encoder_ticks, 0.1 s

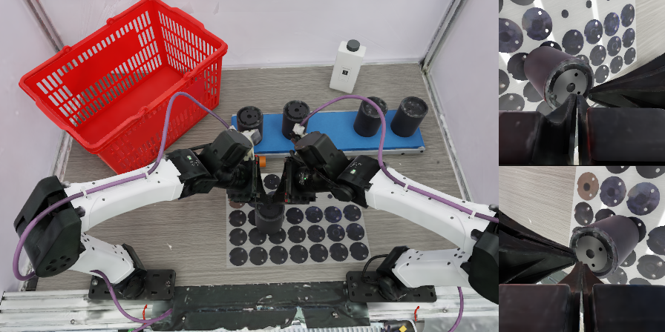R joints 47 69 47 -27 -10 46, 172 -37 144, 31 59 -75, 18 -81 -56, 0. L joints -52 80 53 -24 8 -48, 175 -7 141, 27 -60 -75, -22 -80 56, 0. Camera -201 4 945, 50 3 -87, 1 -100 -2
2587,2838,2582,1745,1940,2576,0,1454,2953,2656,1778,2142,1503,0

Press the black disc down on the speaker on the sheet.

2587,2841,2581,1743,1940,2573,0,1454,2953,2656,1778,2141,1503,0
